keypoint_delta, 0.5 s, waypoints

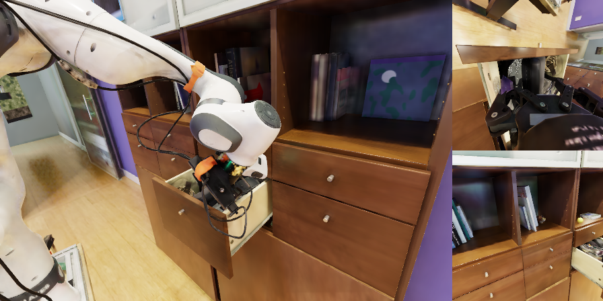R -78 365 585, -44 77 46, -56 -64 53, 85. Camera 571, -3 37 93, 100 9 0

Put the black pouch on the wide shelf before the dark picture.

R510505490445450542511506481
